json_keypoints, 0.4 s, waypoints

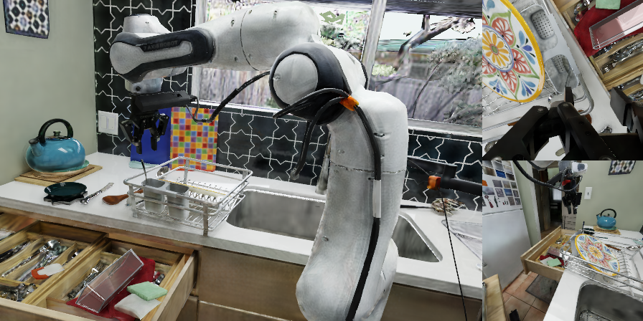R 617 -17 261, 11 -15 -98, 10 99 -14, 44. Camera -105 486 490, 58 -77 -27, -78 -62 10
{"arm": {"points": [604.3, 0.6, 378.7, 614.1, -48.4, 265.0, 620.7, 14.4, 256.4]}}

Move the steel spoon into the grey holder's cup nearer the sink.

{"arm": {"points": [661.0, -22.2, 372.2, 677.5, -74.3, 260.7, 684.5, -11.7, 250.7]}}
